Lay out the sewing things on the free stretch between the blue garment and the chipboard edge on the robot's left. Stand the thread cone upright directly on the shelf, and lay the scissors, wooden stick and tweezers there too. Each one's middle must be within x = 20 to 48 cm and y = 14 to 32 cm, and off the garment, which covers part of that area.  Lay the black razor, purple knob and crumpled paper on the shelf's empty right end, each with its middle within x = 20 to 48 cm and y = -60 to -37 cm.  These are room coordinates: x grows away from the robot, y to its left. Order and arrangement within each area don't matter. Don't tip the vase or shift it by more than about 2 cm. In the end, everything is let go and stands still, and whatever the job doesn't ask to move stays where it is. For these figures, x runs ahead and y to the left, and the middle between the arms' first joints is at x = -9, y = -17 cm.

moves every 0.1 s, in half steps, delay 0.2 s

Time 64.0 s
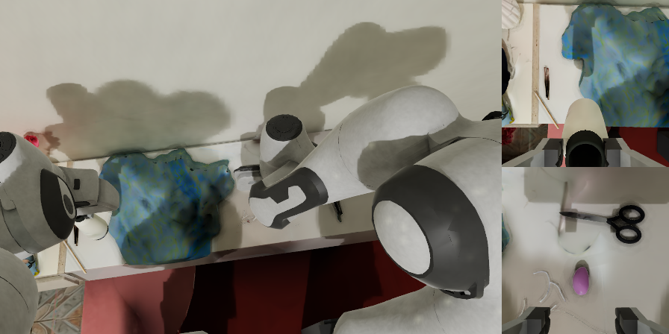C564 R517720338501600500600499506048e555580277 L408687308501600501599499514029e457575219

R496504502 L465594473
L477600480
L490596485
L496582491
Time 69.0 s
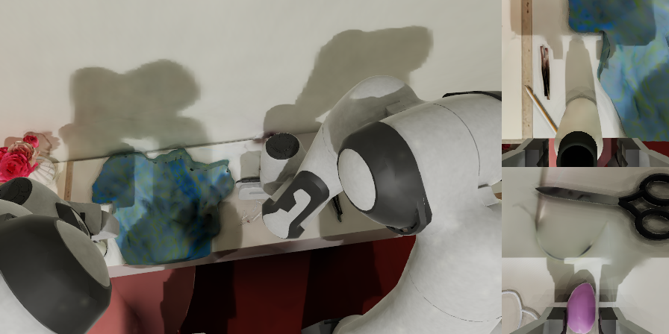C564 R517737339501600500600499503024e551590293 L401715304500600500599500513052e446576246

R499502502500500500495
R501502498500500500495
R501502498500500500495
R502502497500500500495
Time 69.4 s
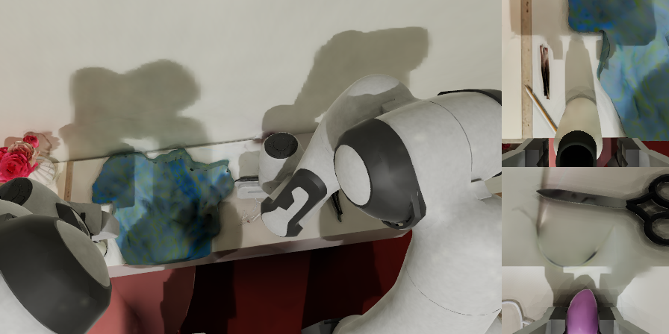C564 R516738340500600500600500503020e550591295 L401715304500600500599500513052e446576246

R502482497500500500508
R502462497
R502442497
R502422497
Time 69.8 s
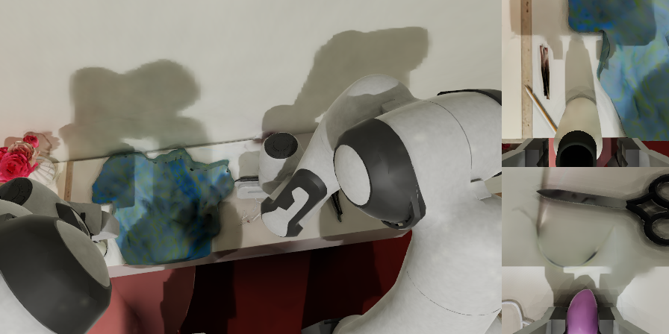C564 R516738340500600500600500503020e551591294 L401715304500600500599500513052e446576246

R509428496
R515442490
R518460485
R518472480
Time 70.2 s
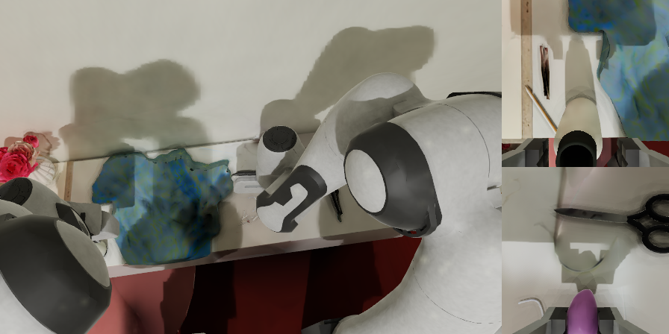C564 R514732342499600501600501502020e552588292 L401715304500600500599500513052e446576246

R518478480
R516478484
R514476487
R510480494
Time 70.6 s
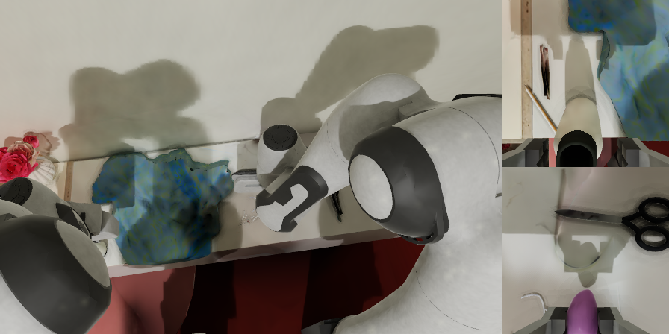C564 R515731340499600500600501502020e553587289 L401715304500600500599500513052e446576246

R506484497
R503492499
hold
R497504501
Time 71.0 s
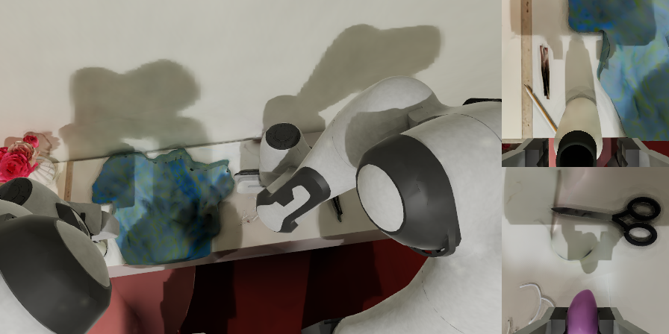C564 R517728339501600501600499503020e554585286 L401715304500600500599500513052e446576246

R496506502
R496506502
R496506502
R496506502
R496506502
R496506502
R496506502
R496506502
R497504505
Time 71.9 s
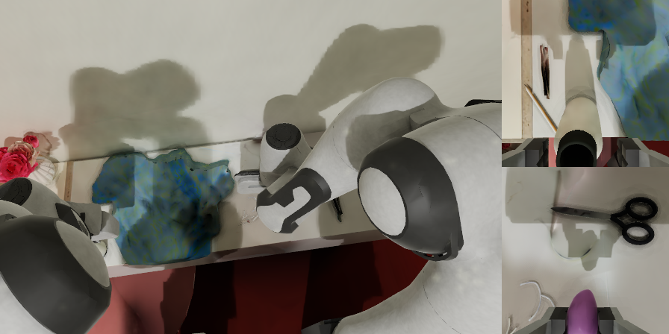C564 R517728339501600500600499503020e554584285 L401715304500600500599500513052e447576246

R496502507
R496500507
R497500505
hold
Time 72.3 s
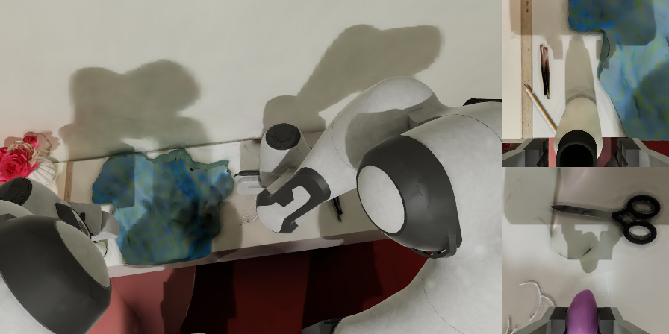C564 R516728339500600500600500503020e554585286 L401715304500600500599500513052e447576246

hold
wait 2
R518484501 L500482500
R536470505 L500464500
R565472507500496500500 L502444504
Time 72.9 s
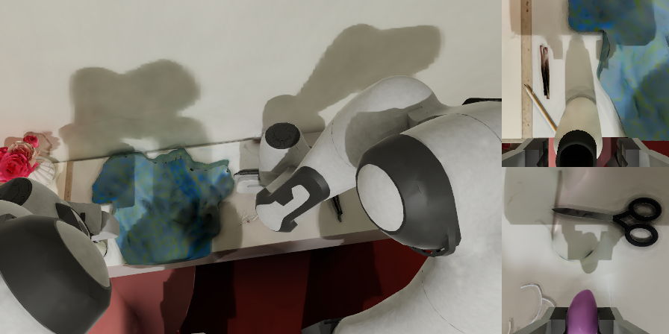C564 R516728340500600500600500503020e554585286 L401715304501600500599499513052e447576244

R590476507 L506430506
R605484502499494497500 L509426508
R609488495499494497500 L533440519501488503495
R607492494499494497500 L553456528501478503495
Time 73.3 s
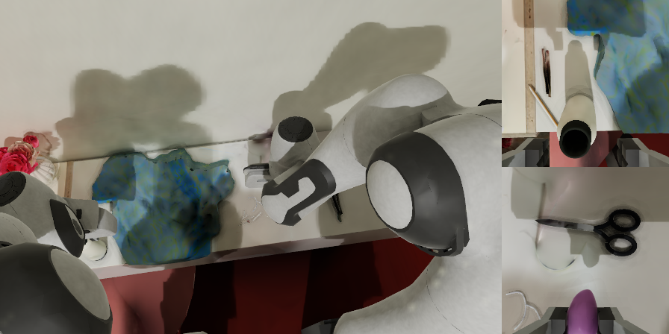C564 R524727343499600500600501504020e557584286 L402709304501600500599499512052e449575239

R604492495501494498500 L570472535499472502491
R601492496503494499500 L582492538499472502491
R599492496503494499500 L587506540499470502491
R599492496503494499500 L591516542500470500496
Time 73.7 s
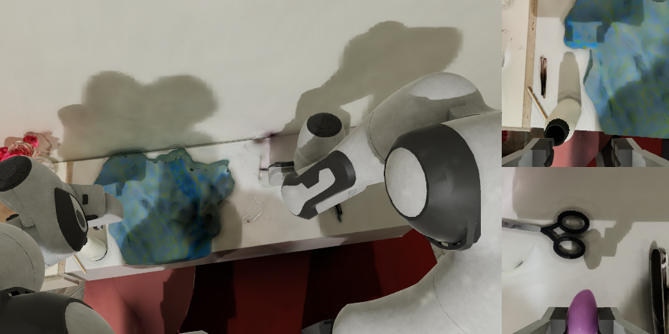C564 R540728345500600499600501506020e563584285 L410701308500600500597500522031e453574231

R573490493 L571516533500476500500
R572490495 L570518535501476498500
R574492496 L571522541503472499508
R584494497503494499500 L582526546503470499500
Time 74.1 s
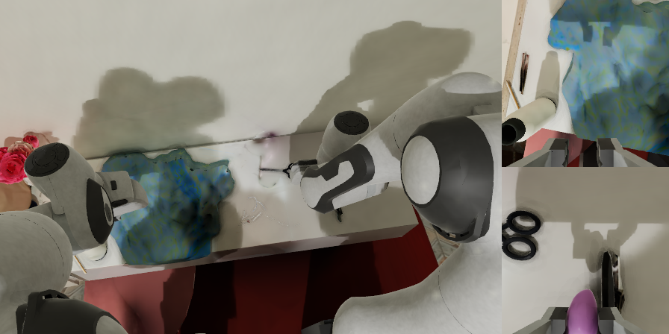C564 R552728346500600499600500507020e567584285 L421702313500600499595501532023e455574231

R569494496 L567526540503476499500
R573496498 L570530542501476498500
R573496500 L573530546501474498500
R583498504503494499500 L580532553500470500500
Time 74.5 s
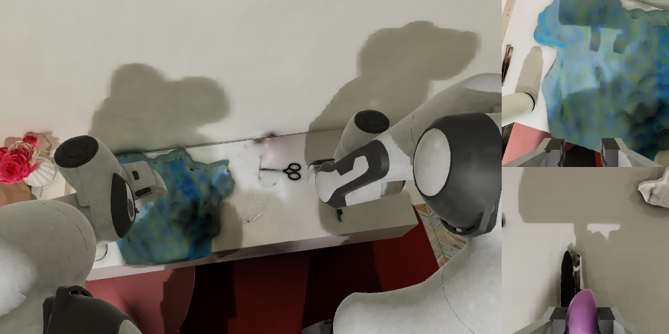C564 R564728347500600499600500509020e571584285 L432703317500600499590500544027e457574234

R567498504 L566528549502476501500
R565506507 L569528553503476499500
R562514508502494501500 L572530555501472498500
R566520510502494501500 L582530558501470498500
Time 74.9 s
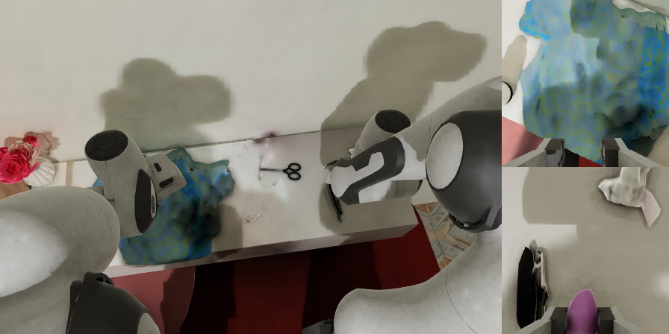C564 R574728347501600499600499510020e574584284 L442705321499600500584501554027e458574238

R553520507502494501500 L567528552501476498500
R542524508 L572530555501476498500
R528528507 L576532557501474498500
R522532506 L585534560501470498500
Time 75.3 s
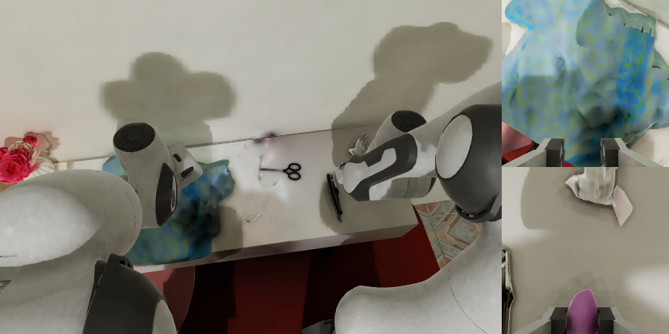C564 R582730348500600500599500511020e577586286 L452707326499600499577501564027e459575244

R516526504 L570530551501476498500
R512522502 L574532551501476498500
R510518503 L577532555501474498500
R507518504 L586534558501470498500
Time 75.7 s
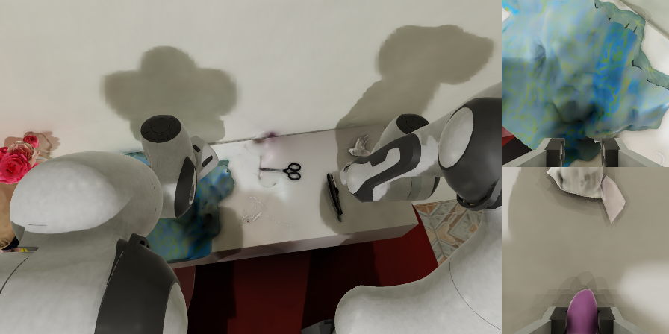C564 R585734348500600499599500511020e580588289 L463708332499600499569501572027e460576250

R507512504 L572532552501478498500
R505512503 L574534551503478499500
R504510505 L577536555503474499500
R502510504 L586536558503472499500
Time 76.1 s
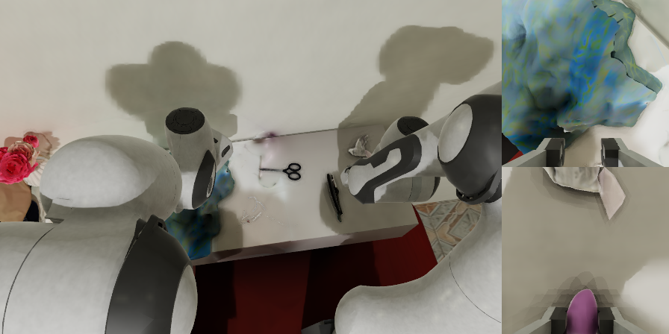C564 R585736348499600500599501511020e581589291 L472710336500600499561501580027e462577255

R502506504 L573532550502478501500
R502506504 L576534552500478500500
R503504502 L578536553500476500500
R503504502 L586538558500472500500
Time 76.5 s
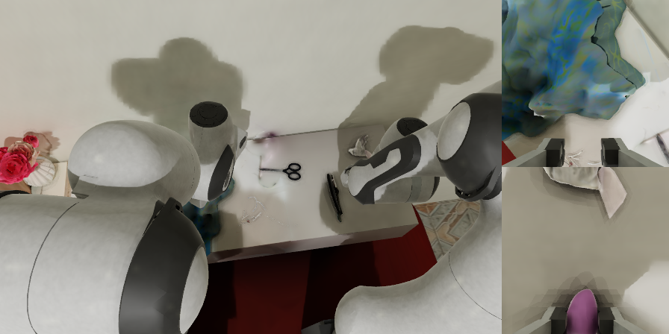C564 R586737348499600499599501511020e581590292 L482712341500600500551500586027e464579261

R503504502 L571534549500478500500
R503504502501496498523 L574536549499478502500
R501502503501496498523 L577536551499476502500
R501502503501496498514 L584538555499472502500
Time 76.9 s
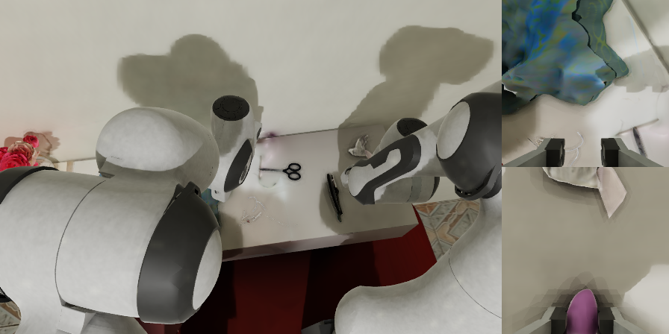C564 R586738348499600499599501511028e581591292 L494714347501600501539499592027e467582268

L567534547499478502500
L571536549498478503500
L572538552498476503500
L582538558498472503500
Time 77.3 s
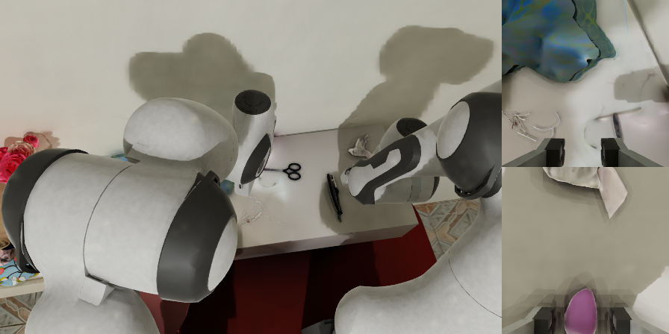C564 R586738349500600499599500512040e581591293 L504716352502600501529499596027e471586273

L569536548498478503500
R503470499 L571538549498478503500
R505440498 L573540550500476504500
R520414493500502500538 L554534542500480504500
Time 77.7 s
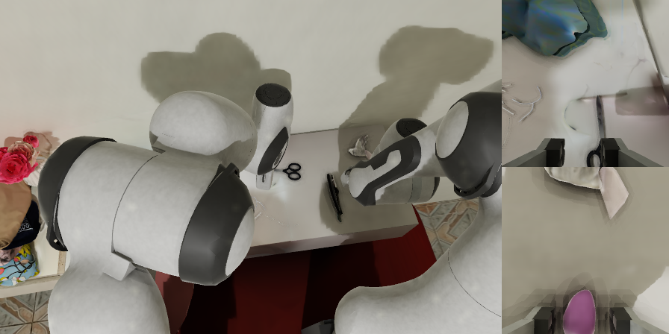C564 R586738349500600500599500514040e581590292 L515718357502600500518500598027e475590278

R533396482498502499538 L539532533500488504500
R544386472498500499525 L518528524500494504500
R551388460 L507524520
R550392453 L503520515
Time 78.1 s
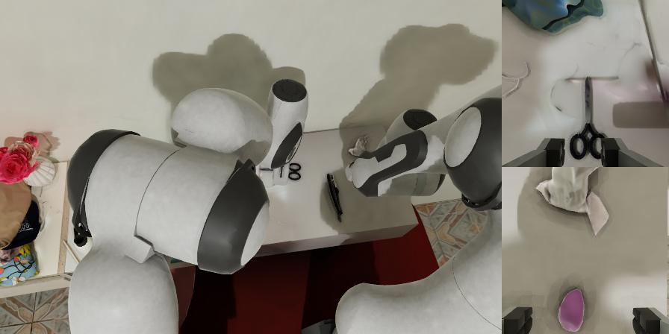C564 R590728351500600502599499513079e580586285 L521719360502600500511500599027e478593281

R550398448 L504518514
R549402447 L507518511
R546404448 L508514507
R543404449 L505508503
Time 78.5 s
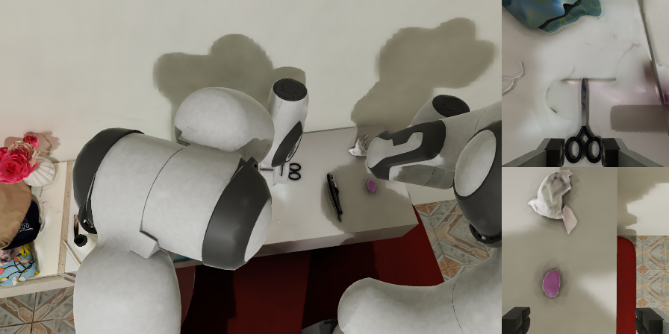C564 R599715349501600502599499513078e576580273 L521721362500600500509500600027e479594283

R542404450
R544406451
R546406452 L497494501
R546406455 L498496499
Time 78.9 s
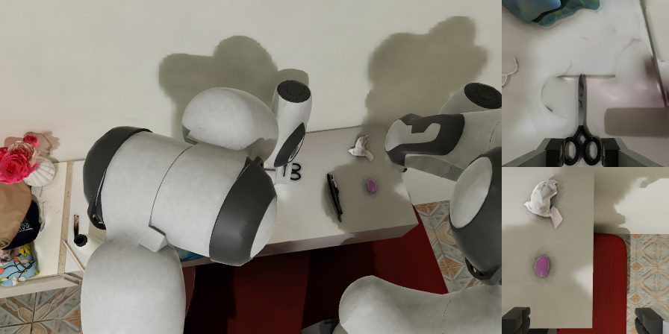C564 R607702345502600501599498513078e570576264 L522723363500600500509500600027e480596284

R542412462 L499496497
R535420467 L498496496
R526434471499500506500 L498496496
R512452475499500506500 L498496496
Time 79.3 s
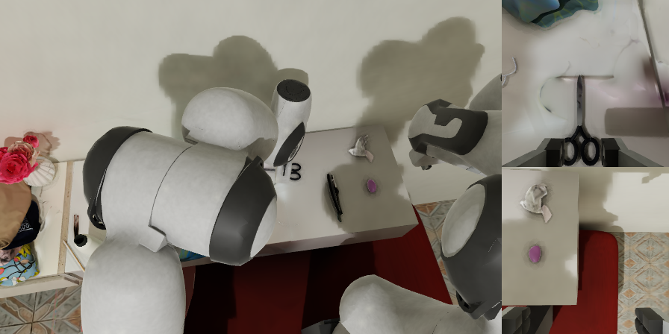C564 R615692342503600501599497513078e566575257 L522722363500600500509500600027e480596284

R508462477498500508500 L498496496
R503466479498498508500 L498496496
R505468480498498508500 L498496496
R502468480499498506500 L498496496
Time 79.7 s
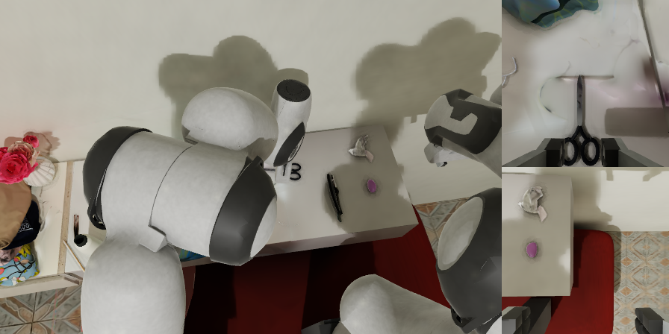C564 R619686340503600501599497512078e564574253 L522722363500600500509500600027e480596284

R502470480499500506500 L499496497
R499470481499500506500 L498498496
R499472481499500506500 L498498496
R499472481499498506500 L498500496
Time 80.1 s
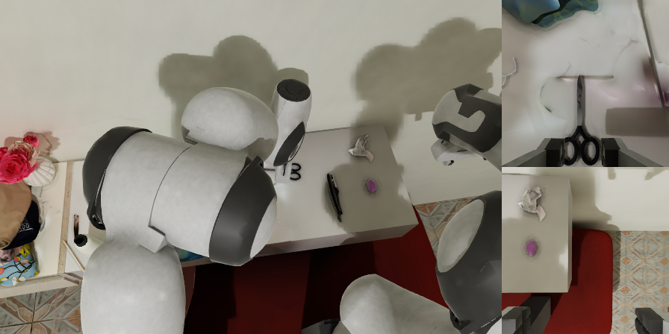C564 R622683340503600500599497512078e564574252 L522722363500600500509500600027e480596284

R496476482499498506500
R494482483499498506500
R491486483499498506500
R489488482499498506500
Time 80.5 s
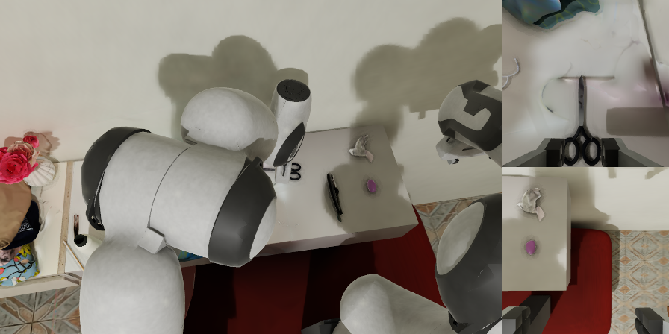C564 R623681339503600500599497512078e563574251 L521722362499600500509500600027e480595283

R489488482499498506500
R489488482499498506500
R490488485
R492490491
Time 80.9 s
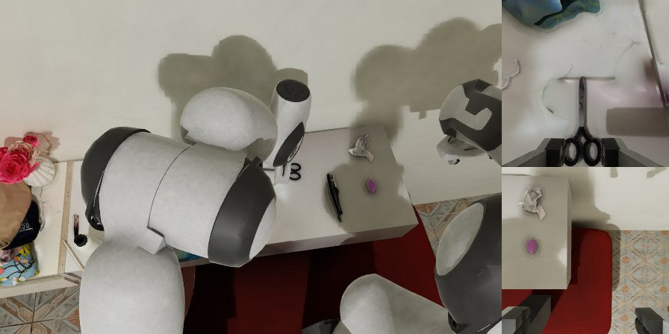C564 R623680338501600500599499513078e563574251 L521722362499600500509500600027e480595283

R491496495
R492502498
R495506497
R497506498
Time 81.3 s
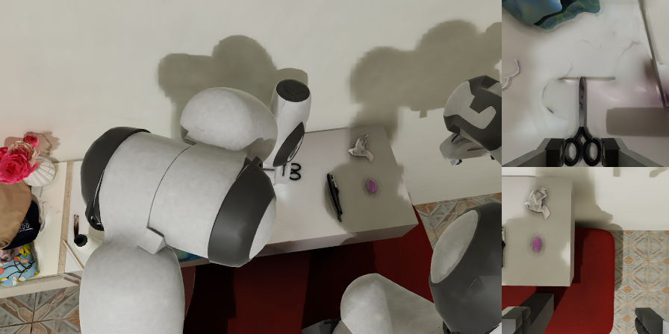C564 R622678337500600500599500513078e562574249 L521722362499600500509500600027e480595283

R501506498
hold
hold
hold
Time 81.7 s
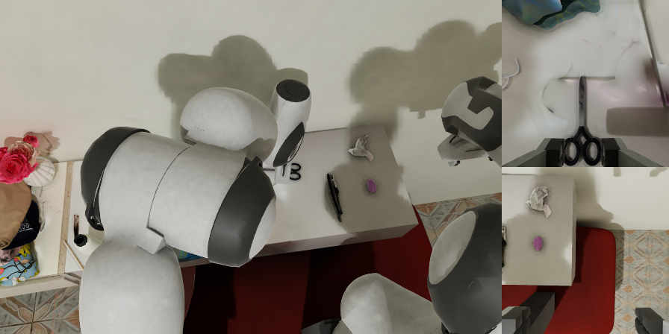C564 R621679337500600499599500513078e561574249 L521722362500600500509500600027e480595284

hold
L503520499
L502540497501498498500
L502558497
L503572499
L503564502
L503560506
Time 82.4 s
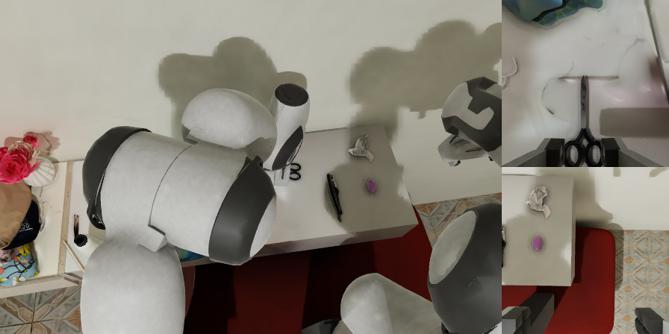C564 R622679337500600500599500513078e561574249 L521726361500600500510500600027e480597285

L502552508
L503546511
L504536514
L504534514
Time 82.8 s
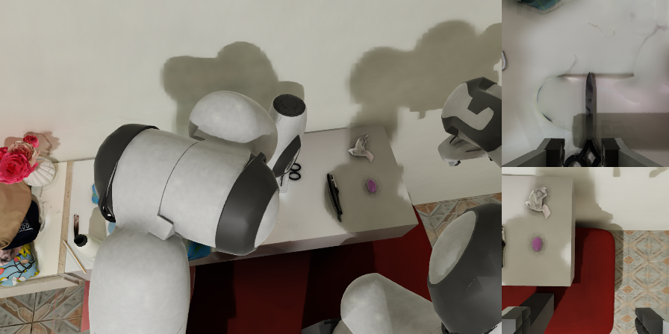C564 R622679337500600500599500513078e561574249 L521732360501600500509500600027e481600288

L505532516
L505532516
L505532516
L505530516
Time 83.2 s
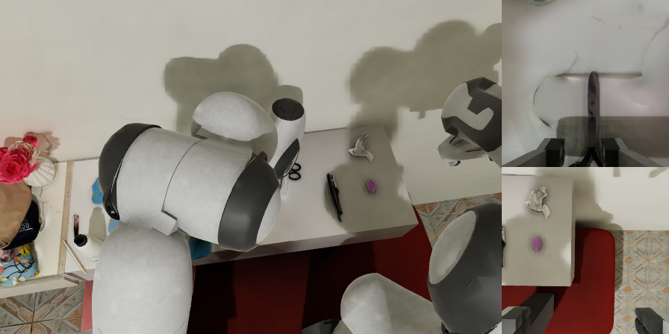C564 R622679337500600500599500513078e561574249 L521735360501600500509500600027e482601289

L505530516
L505528516
L505526516
L505526516
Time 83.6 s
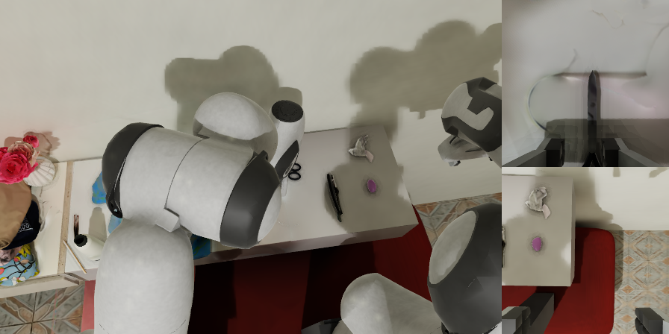C564 R622679337500600500599500513078e561574249 L521737360501600499509500600027e482602290

L505522515
L505520515
L505518515
L505518515
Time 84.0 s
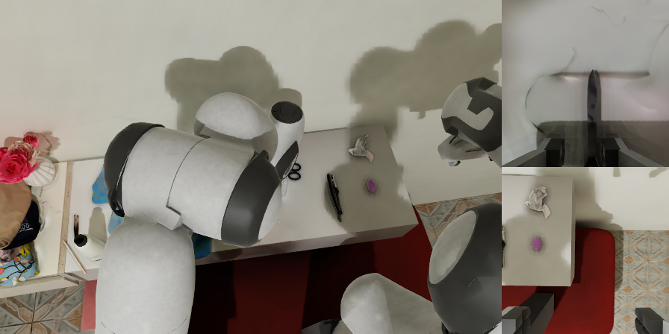C564 R622679337500600500599500513078e561574249 L521738360501600499509501600027e482603290

L505518515
L505516512
L504514509
L504508505
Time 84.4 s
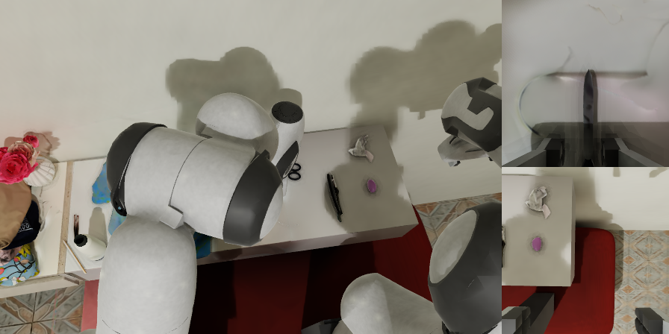C564 R622679337500600500599500513078e561574249 L521739361501600500509500600027e483604291

L502506504
L502506501
L500506500
L500506500
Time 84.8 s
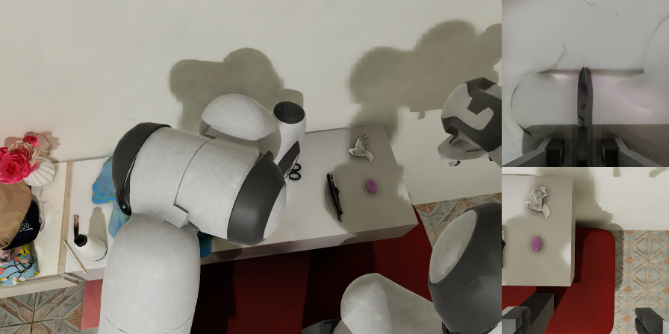C564 R622679337500600500599500513078e561574249 L521739362500600500509499600027e484605291

L500506500500500500495
L500506500500500500495
L500506500500500500495
L498500496497500501495
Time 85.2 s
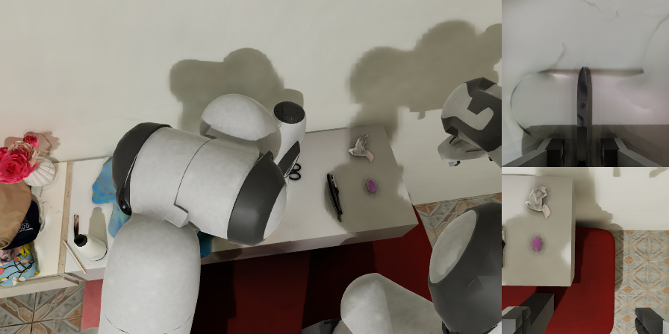C564 R622679337500600500599500513078e561574249 L522739362500600501509499600018e484605291

L498500495497500501495
L498500495498500499495
L494496490497500501495e499502502
L494496490497500501495
